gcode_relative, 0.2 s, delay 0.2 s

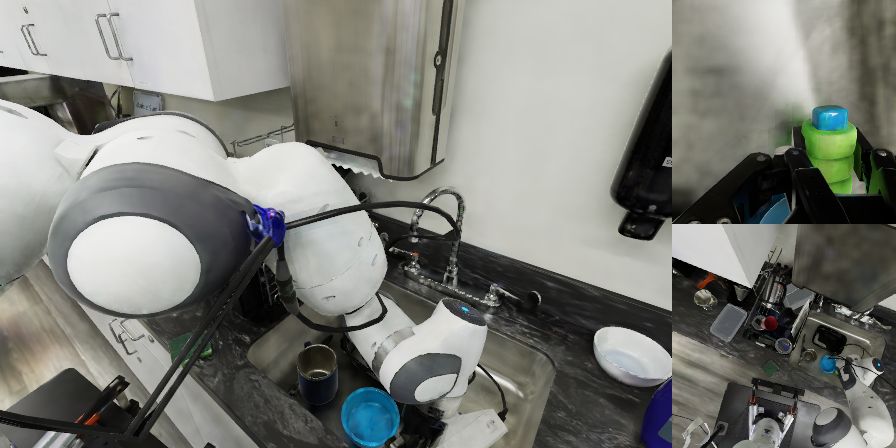R 404 -392 32, -25 10 -96, -87 41 27, 36. Camera 75 -471 742, 73 46 -51, 52 -85 -4

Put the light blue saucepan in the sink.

G91 G1 X1.1 Y-2.1 Z0.4 A-0.3 B0.0 C0.5 S5.2
